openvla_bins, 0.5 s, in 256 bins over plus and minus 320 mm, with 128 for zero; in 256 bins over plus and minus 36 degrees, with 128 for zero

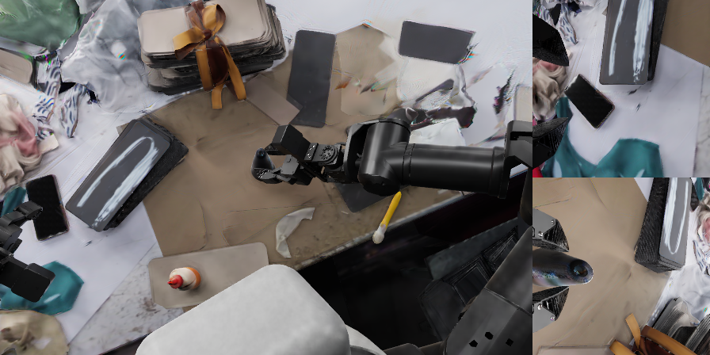R -12 -40 967, -63 -7 77, 38 -90 23, 44. L -495 102 815, -14 -7 99, -55 84 -1, 65. Camera 1023, 0 -23 -97

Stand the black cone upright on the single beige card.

103 192 112 135 108 49 0 128 128 128 128 128 128 179
